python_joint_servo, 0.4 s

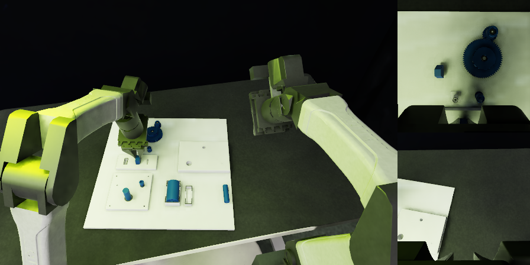R joints 0 73 60 -38 0 1, 316 -250 156, 64 0 -77, -1 -100 -1, 31. L joints -24 121 92 -45 -3 -12, 392 81 32, 28 -6 -96, -19 -98 0, 10. Camera -115 1 703, 64 -13 -76, -19 -98 0
right.servo_j([-0.003, 1.275, 1.046, -0.655, -0.004, 0.011])
right.gripper.move(0.031)
left.servo_j([-0.412, 2.110, 1.607, -0.783, -0.058, -0.205])
left.gripper.move(0.010)

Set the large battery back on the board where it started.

right.servo_j([0.103, 1.319, 1.089, -0.726, 0.061, 0.129])
right.gripper.move(0.036)
left.servo_j([-0.413, 2.048, 1.655, -0.883, -0.056, -0.207])
left.gripper.move(0.030)
